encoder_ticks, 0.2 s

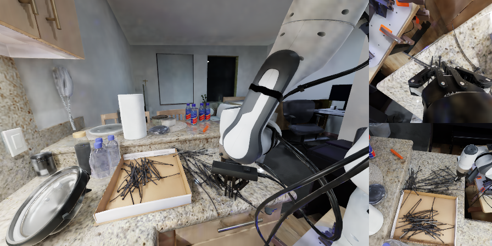R joints -8 -8 25 -169 9 162 56, 315 79 13, 1 0 -100, 73 68 0, 19. Camera 7 420 416, 87 -43 -25, -45 -89 -3
1961,1960,2331,121,2150,3894,2687,19

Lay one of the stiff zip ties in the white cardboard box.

1961,1960,2331,121,2150,3894,2687,0
